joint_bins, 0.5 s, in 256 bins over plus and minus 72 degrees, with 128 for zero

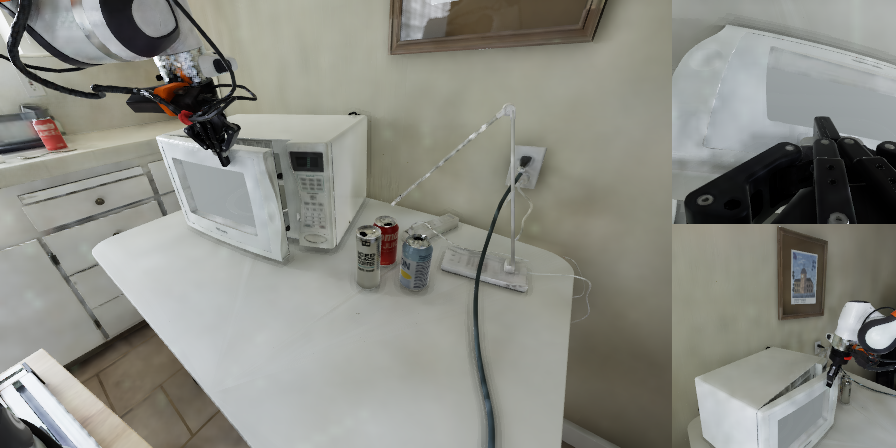R joints -12 -10 30 -139 6 144 1, 505 156 283, 22 5 -97, -21 98 1, 0. Camera 92 -364 457, 75 43 -50, 48 -88 -5

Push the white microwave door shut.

127 140 127 140 119 127 132 1
